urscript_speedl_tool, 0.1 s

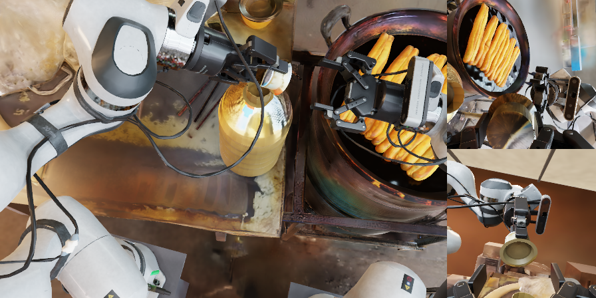R 171 637 371, -97 -20 16, 20 -20 96, 82. L 89 622 382, 85 52 1, 52 -85 -13, 60. Camera 1106, 0 94 35, 100 0 0

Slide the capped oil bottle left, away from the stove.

speedl(in_tool([-0.049, -0.010, -0.037, -0.01, -0.68, 0.08]), a=5) # right
rq_move(22) # right
speedl(in_tool([0.033, -0.027, 0.001, 0.45, 0.19, -0.47]), a=5) # left
rq_move(199) # left
